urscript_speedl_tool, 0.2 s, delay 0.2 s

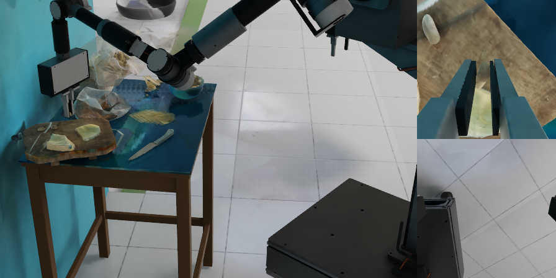R 490 860 2323, 1 100 -1, 68 0 73, 82. L -391 797 1660, 0 100 0, 50 0 86, 9. Base. Head 32 43. Camera 895, 0 47 88, 100 0 0

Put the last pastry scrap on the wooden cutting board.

speedl(in_tool([0.000, 0.000, 0.000, 0.00, 0.00, 0.00]), a=5) # right
rq_move(0) # right
speedl(in_tool([0.000, 0.010, 0.044, -0.02, 0.01, 0.01]), a=5) # left
rq_move(185) # left
set_base([0.000, 0.000, 0.00])
set_head([0.00, 0.00])
